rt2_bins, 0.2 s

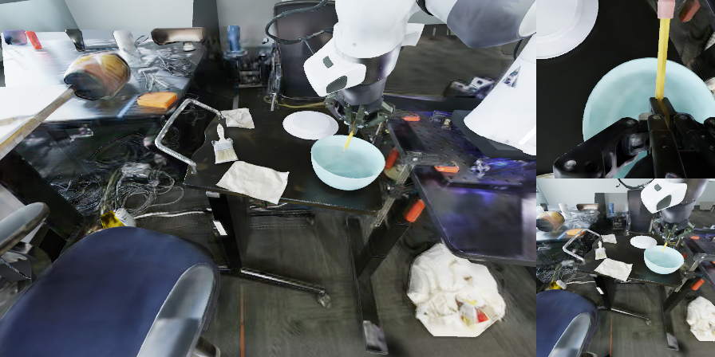R 328 36 133, -20 -42 -89, -91 42 0, 6. Camera 461 485 386, 10 -72 -69, -99 -12 -1

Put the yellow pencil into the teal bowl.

0 127 130 115 128 128 128 255
